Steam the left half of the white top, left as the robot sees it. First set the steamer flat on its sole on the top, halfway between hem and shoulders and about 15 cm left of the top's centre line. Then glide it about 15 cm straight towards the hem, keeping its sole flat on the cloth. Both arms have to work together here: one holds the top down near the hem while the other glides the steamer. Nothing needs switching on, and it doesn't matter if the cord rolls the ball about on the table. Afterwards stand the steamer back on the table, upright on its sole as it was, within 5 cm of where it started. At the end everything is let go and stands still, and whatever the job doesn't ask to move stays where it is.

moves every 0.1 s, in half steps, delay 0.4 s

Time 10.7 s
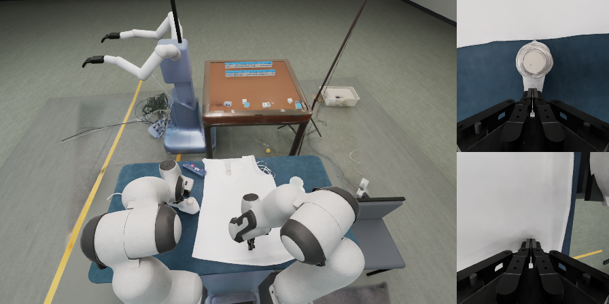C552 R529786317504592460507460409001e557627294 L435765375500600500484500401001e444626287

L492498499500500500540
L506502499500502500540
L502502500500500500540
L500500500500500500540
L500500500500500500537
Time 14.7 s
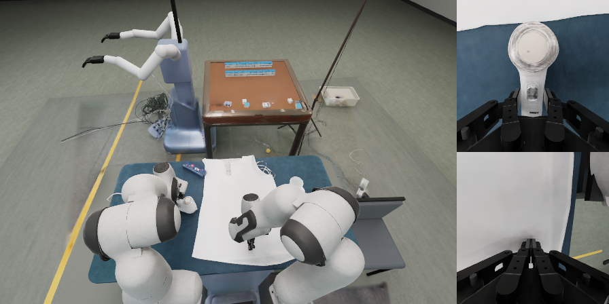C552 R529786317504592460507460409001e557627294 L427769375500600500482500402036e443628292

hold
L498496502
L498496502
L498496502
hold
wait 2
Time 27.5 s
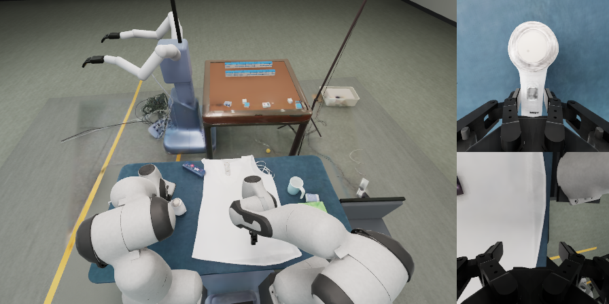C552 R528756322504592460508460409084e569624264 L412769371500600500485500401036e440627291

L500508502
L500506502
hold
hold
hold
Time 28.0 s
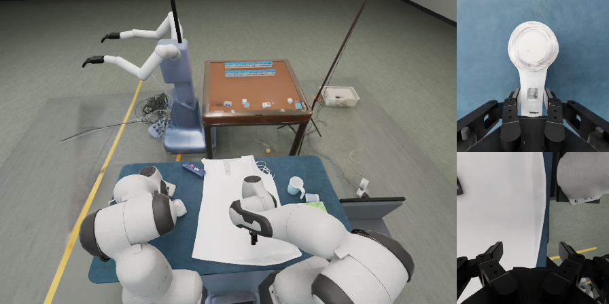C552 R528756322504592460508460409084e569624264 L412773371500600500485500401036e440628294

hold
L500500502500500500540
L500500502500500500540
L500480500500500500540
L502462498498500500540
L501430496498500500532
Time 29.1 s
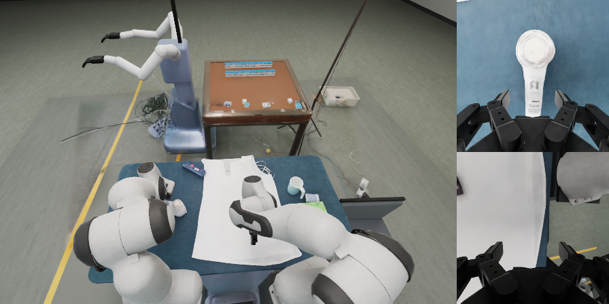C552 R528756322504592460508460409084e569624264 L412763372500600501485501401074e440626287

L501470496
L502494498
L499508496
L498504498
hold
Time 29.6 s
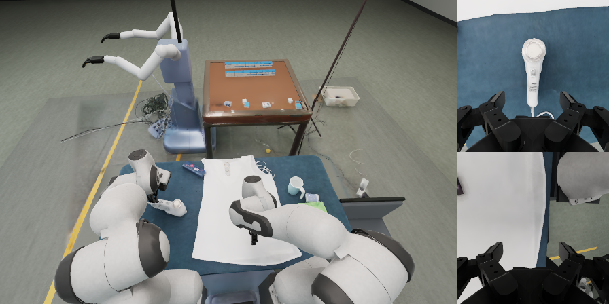C552 R528756322504592460508460409084e569624264 L412742372500600500485500401085e441623271

hold
hold
hold
hold
hold
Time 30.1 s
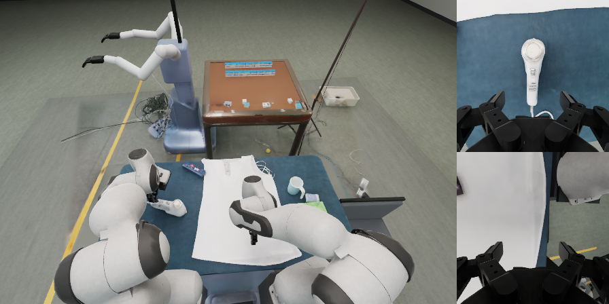C552 R528756322504592460508460409084e569624264 L412742372500600500485500401085e441623271

hold
hold
hold
hold
hold
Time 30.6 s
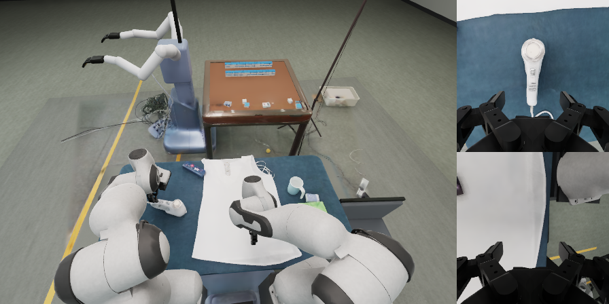C552 R528756322504592460508460409084e569624264 L412742372500600500485500401085e441623271

hold
hold
hold
hold
hold
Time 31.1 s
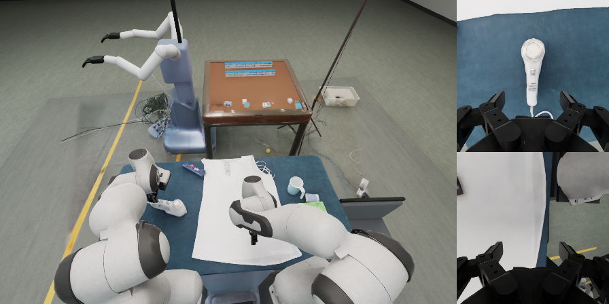C552 R528756322504592460508460409084e569624264 L412742372500600500485500401085e441623271

done
